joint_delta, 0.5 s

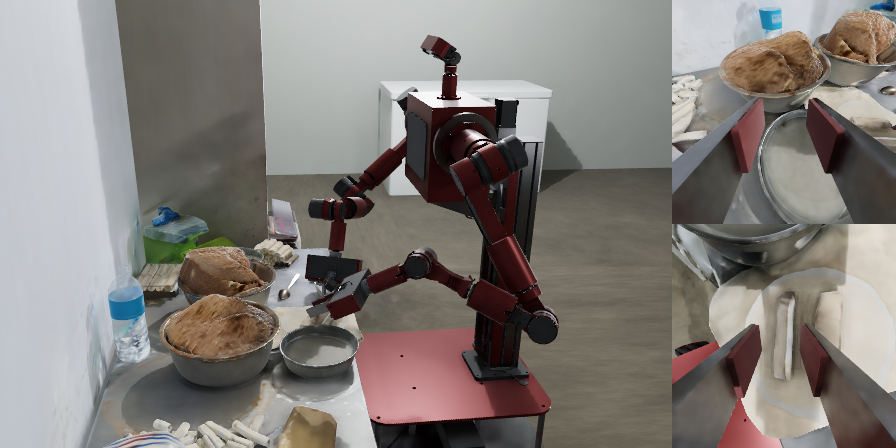R joints 143 -110 -145 -61 38 81 -8, 370 161 67, 15 40 -90, 93 -37 -1, 32. L joints -64 -63 104 -144 -8 51 -11, 429 407 193, 80 -33 -50, -38 -93 0, 34. Camera 522 1775 917, -10 -93 -34, -99 11 0

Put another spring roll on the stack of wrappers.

R500562538329516626541501 L497502499500499502499499
